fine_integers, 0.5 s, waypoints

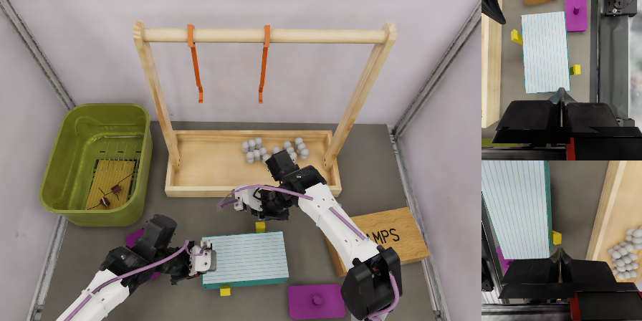R 350 -78 142, -4 49 -87, 100 9 0, 0. L 201 87 157, 2 -77 -63, -100 -3 0, 0. Camera 4 -2 1050, 50 0 -86, 1 -100 1
35041,-7834,14209,-18356,-20101,-4858,0,20082,8669,15653,17225,-16700,8188,0

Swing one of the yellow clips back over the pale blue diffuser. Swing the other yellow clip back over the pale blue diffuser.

36441,-6265,13533,-18582,-20176,-4543,0,16161,5086,15588,19853,-17784,6432,0
